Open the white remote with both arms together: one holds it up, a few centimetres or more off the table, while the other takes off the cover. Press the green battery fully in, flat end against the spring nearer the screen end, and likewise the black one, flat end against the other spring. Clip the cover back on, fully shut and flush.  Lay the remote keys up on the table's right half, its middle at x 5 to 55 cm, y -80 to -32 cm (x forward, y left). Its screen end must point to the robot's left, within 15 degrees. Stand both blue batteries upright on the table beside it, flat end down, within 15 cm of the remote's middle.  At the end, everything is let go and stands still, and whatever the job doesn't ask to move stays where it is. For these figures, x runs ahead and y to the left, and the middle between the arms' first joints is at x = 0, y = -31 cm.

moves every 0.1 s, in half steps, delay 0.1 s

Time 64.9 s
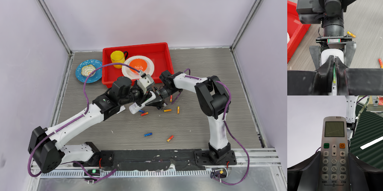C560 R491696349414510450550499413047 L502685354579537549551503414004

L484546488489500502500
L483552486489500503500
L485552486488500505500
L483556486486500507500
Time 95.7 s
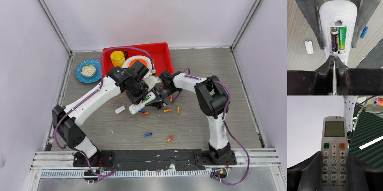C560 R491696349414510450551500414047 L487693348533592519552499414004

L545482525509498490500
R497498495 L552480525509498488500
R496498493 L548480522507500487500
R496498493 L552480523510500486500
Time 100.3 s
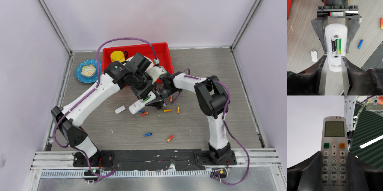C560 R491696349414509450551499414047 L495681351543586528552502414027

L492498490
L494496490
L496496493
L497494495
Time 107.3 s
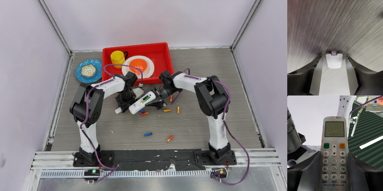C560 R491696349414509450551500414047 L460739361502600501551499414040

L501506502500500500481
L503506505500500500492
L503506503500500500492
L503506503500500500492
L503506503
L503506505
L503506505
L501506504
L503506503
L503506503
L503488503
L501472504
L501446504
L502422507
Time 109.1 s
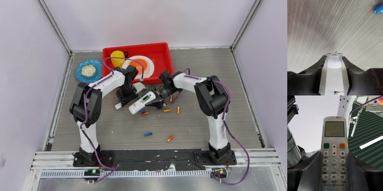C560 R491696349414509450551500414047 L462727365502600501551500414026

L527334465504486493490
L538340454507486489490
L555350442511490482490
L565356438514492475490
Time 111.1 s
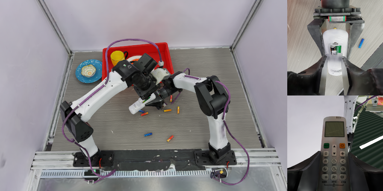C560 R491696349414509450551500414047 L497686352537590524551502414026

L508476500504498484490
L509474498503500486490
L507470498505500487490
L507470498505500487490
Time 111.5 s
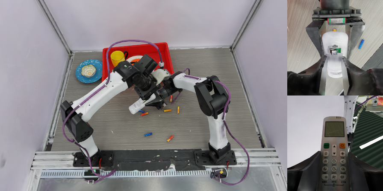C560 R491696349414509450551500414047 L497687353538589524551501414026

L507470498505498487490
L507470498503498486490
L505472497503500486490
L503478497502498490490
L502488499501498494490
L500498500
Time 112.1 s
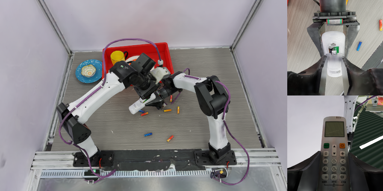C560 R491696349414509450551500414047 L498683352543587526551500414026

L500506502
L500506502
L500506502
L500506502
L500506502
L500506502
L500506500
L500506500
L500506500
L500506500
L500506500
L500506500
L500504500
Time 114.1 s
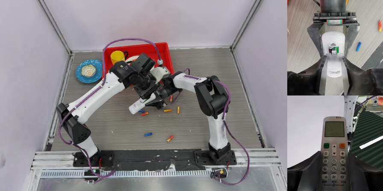C560 R491696349414509450551500414047 L498684352543587525551500414026

L507514506
L511506507501502494490
L511504507501502494490
L509502506502502492490
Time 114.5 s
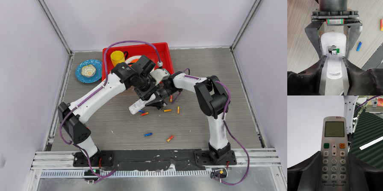C560 R491696349414510450551500414047 L498687352542588524552499414026

R500496500 L507502506502502492490
R500494500 L507500504504502493490
R500494500 L506494501504504493490
R500492500 L504494499504502493490
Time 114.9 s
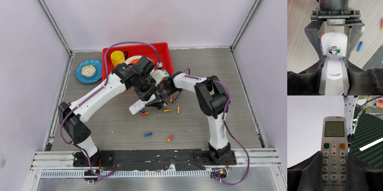C560 R491697349414512450550500414047 L497689352541588524552499415026

R502492500 L502494499504502493490
R502492500 L500496498504502493490
R502492500 L499496498501502494490
R500492500 L495498495
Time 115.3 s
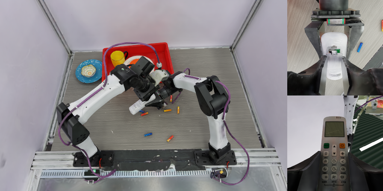C560 R491697349414512450550500414047 L497689352543587525552499414026

R500492500 L493498494
R500492500 L493498494
R500492500 L493500494
R500492500 L493500494
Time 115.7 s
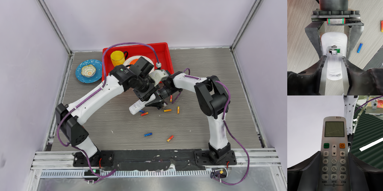C560 R491697349414512450550500414047 L497688352544586525552499415026

R500492500 L493500494
R502492500 L493500494
R502492500 L496500493
R502492500 L496500493
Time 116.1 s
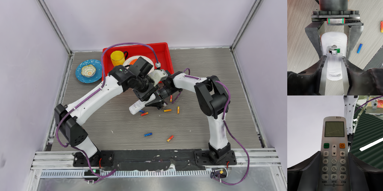C560 R491697349414512450550499414047 L497688352545586525552498414026

R500492500 L495500495
R500492500 L495500495
R500492500 L495500495
R500492500 L495500495
R500492500 L495500495
R502492500 L495500495
R502492500 L495500495
R502492500 L495500495
R500492500 L497502497
R500492500 L497502497
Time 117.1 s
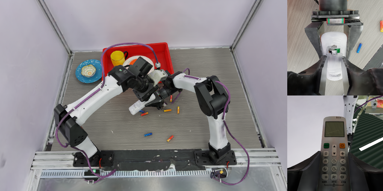C560 R491697349414511450551500414047 L497688352545586525551498414026

R502492500
R502494500
R502494500
R502494500
R500494500
R500494500
R500494502
R502494500
R502494500 L505506503
R501494502 L513512507
R500494502 L511512507
R500494502 L509512506
R500494500 L509512506499500504514
R502494500 L509512506499500504510
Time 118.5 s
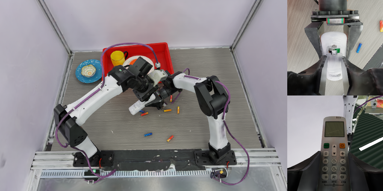C560 R491697349414511449551500414047 L497688352545586525551498414027

R502494500 L509512506499500504508
L515508514
R500506500 L518502519505500495500
R498506500 L518500519505500495500
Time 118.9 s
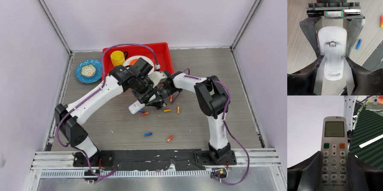C560 R491695349414508449551500414047 L496690350543588522551497414036

R498506500 L515488516507500496500
R497506497 L510474511507498498500
R497504497 L506462508509498496500
R497504497 L503450505509498496500
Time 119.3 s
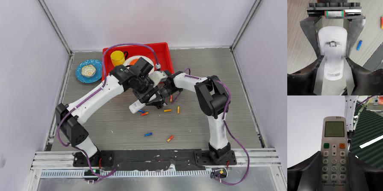C560 R491695350414507450550500413047 L496689352542588524552498415036

R497506497 L502452499507498496500
R497508497503500495490 L503460497505498495500
R497510497503500495490 L503472495505500495500
R497510497503500495490 L503480495
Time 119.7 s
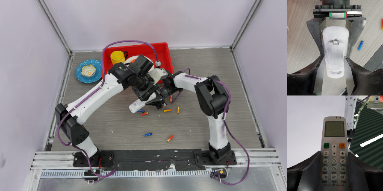C560 R491695350414507450550499413047 L496686352542587526552500415036

R499512496503500495490 L505480497503500495500
R501516496502500492490 L505480495503500495500
R501516496502500492490 L505480497503500495500
R501516496502500492490 L505480497503500495500
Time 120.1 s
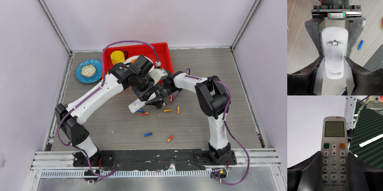C560 R491694350414506450550500413047 L496686352541587525552500415036

R500516498502500492490 L502482499
R500514498502500492490 L500486500
R500514498501500494490 L500490498
R500512498 L500492498
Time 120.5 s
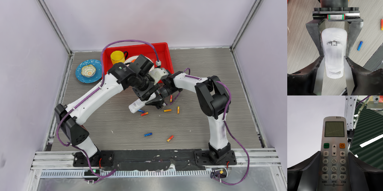C560 R491694350414507450550499414047 L496685352543587526552500415036

R500510500 L500494500
R500508500
R500506502
R500504502
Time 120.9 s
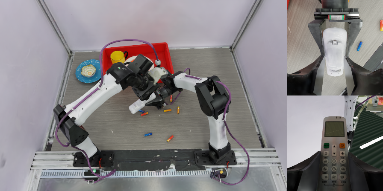C560 R491695349414509450550500414047 L496683352543586527552500415036

hold
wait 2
L503504503500500500472
L507504504498502500472
L511512507498502500480
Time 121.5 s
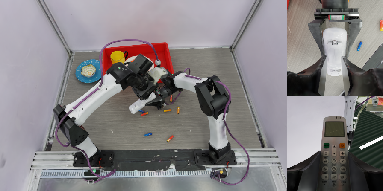C560 R491695349414509450550500414047 L496683352543586527552500415018

L515522508
L515534508
L518542511
L518550511
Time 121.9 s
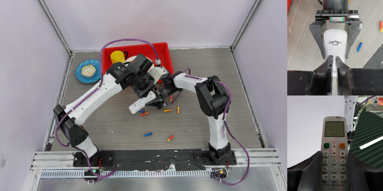C560 R491695349414509450550500414047 L497683352544585528552501415006

L520554509
L518546509
L517540506
L513532505
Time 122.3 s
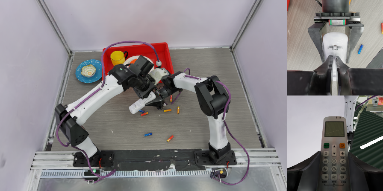C560 R491696349414509450550499414047 L498686353544585528552501415006

L512532503
L499512496
L487492486
L476472480495502503522
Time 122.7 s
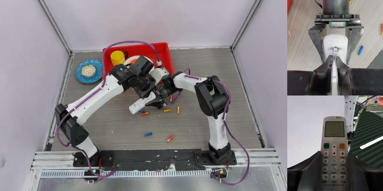C560 R491696349414509450550499414047 L498686353545585528552501415006

L467450473497502503522
L472454481498502500516
L477466484
L482484487
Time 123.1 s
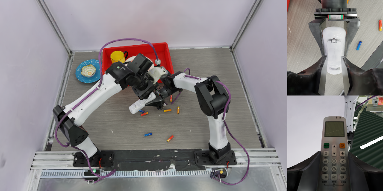C560 R491696349414509450550499414047 L496682351544586527552500415027

L489492493
L493492496
L494492499
L494492501
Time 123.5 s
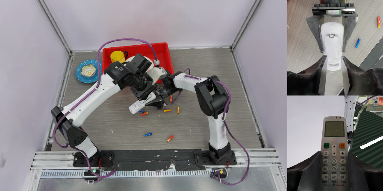C560 R491696349414509450550499414047 L495681350544586526552499414027

L496492501
L495494503
L498496501
hold
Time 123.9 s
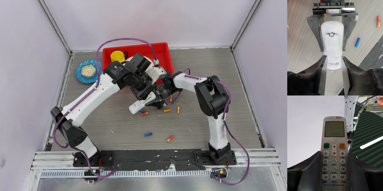C560 R491696349414509450550499414047 L494680350544586525551499414027

hold
hold
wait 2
L504510507489502510508
L507518512477504517508
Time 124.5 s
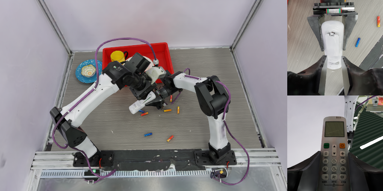C560 R491696349414509450550499414047 L494680350544586526551499414028

L510528517467506525506
L507550514457508533500
L500562498462508530500
L496556484472506520500
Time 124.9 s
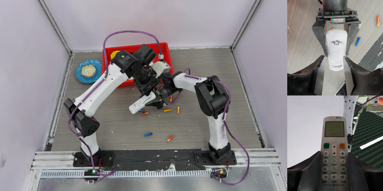C560 R491696349414509450550499414047 L498680355539591516550495413035

L493548478483504512500
L500542484490502508500
L507542489492502506500
L514538495
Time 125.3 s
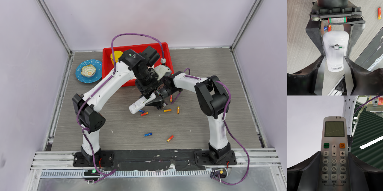C560 R491696349414509450550499414047 L497686354533594508549490413035

L513530499
L511524497
L507518496
L506518493
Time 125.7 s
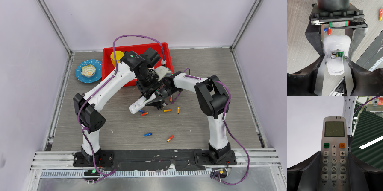C560 R491696349414509450550499414047 L498688355533594508549490413035

L504518493
L504518491
L504514493
L506510493
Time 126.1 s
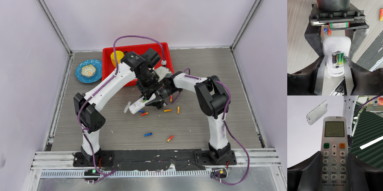C560 R491696349414509450550499414047 L498689354532594508549490413035

L505508495
L503508495498500501483
L503506497498500500483
L502506499500500500487
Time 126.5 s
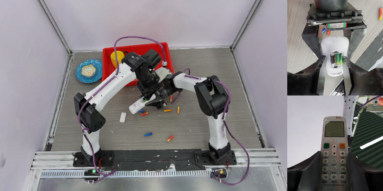C560 R491696349414510450550499414047 L498690354532595508549491413026

R500494500 L505504495
R500494500 L506504493
R500494500 L506504493
R500494500 L506504493
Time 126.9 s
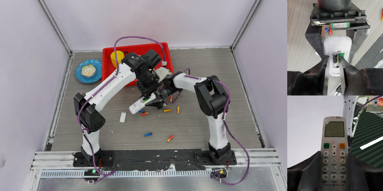C560 R491697349414510450550499414047 L498690355531595509549492413019

R500494500 L506504493
R500494500 L506504493
R500494500 L502494492
R500494500 L498484489
R500494500 L495474486497500497500
R500496500 L493464486499500494500
R500496500 L494456482509496488500
L497450481519494482500
L497442479529492474500
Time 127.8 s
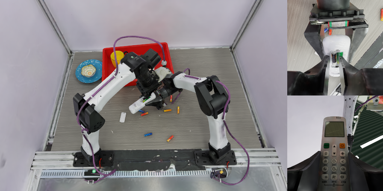C560 R491696350414508450550498414047 L497689353533594510549492413018

L500438490538490470500
L503452513532488477500
L503472532524488485500
L505488540514490493500
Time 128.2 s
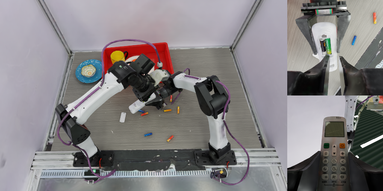C560 R491696350414508450550498414047 L497682348544588520548496413018

L500500533508492500500
L496498526506492501500
L494500523506492501500
L494500523506492501500
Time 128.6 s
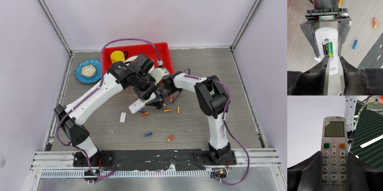C560 R491695350414508450550499414047 L498681349546586523549497413018

R500504498 L494500523506492501500
R500506498 L493500521503492503500
R500506498 L494500517501494502500
R500506498 L497500512
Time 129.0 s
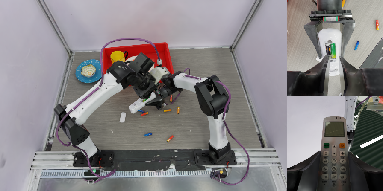C560 R491695350414508450550499414047 L498682351545586525550499414018

R500506498 L499494506
R500506498 L502488500
R500504498 L500488498
L500492498
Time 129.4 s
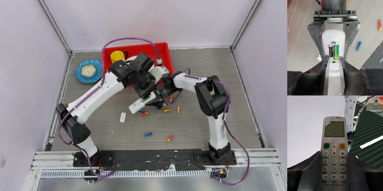C560 R491695350414509450550499414047 L498682352543586526552500414018

L499496498
L499498496
L499498496
L499500496
L499498496
L499498496
L499498498
hold
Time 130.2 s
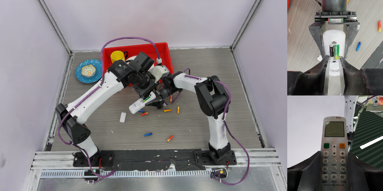C560 R491696349414509450550499414047 L498682352544586526552500414018

hold
hold
R504502499 L483494494496492501525
R507506498500498498490 L468488488491484502525
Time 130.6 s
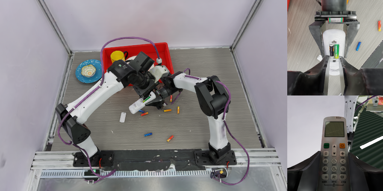C560 R491696349414509450550499414047 L497682352543586526552499415022

R524506485 L448498485486472507519
R541508475 L432506485481462510500
R554506466497500497490 L427524486478456513500
R563504462495502497490 L424542490475452517500
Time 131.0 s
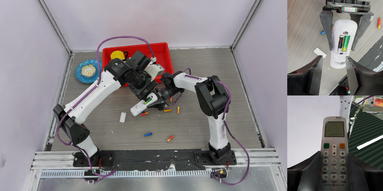C560 R494695346415510449552502414047 L492681351539589525562495422043

R548504471493502496490 L428566491471450520500
R530498479493502496490 L432580494470450521500
R513492491 L436590499472452520500
R507494496 L440596502474454521500
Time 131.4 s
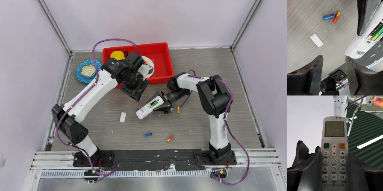C560 R500696342414509450551501414047 L482688351527594521579491439043

R506496499 L456578504480464516500
R506500501495500497490 L465578508484466515500
R504500501495500497490 L469586511485468513500
R503502503 L465594508484468515500
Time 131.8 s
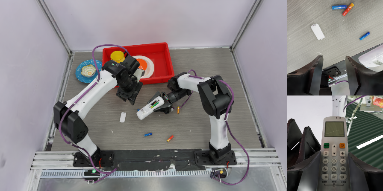C560 R501695341414509449551501414047 L476697351518597516589491456043

R501504504 L461602509482468516500
R499504506 L461602507484470517500
R497506505 L464602506486472515500
R497506505 L468584503488478514500
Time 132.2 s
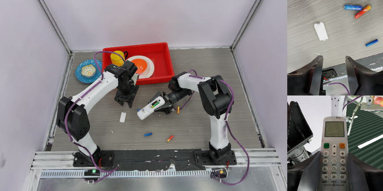C560 R501695341414509450551499414047 L471710352510599510595493471043

R497508503 L473574502491482510500
R497508503 L477566501494484509500
R498506501 L476566496491486510500
L477562492491488510500
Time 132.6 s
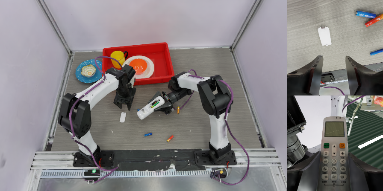C560 R501695342414509449551499414047 L468718353507600507598495480043

L479556493491492510500
L478548490491492510500
L480544491492494508500
L478544488491494510500
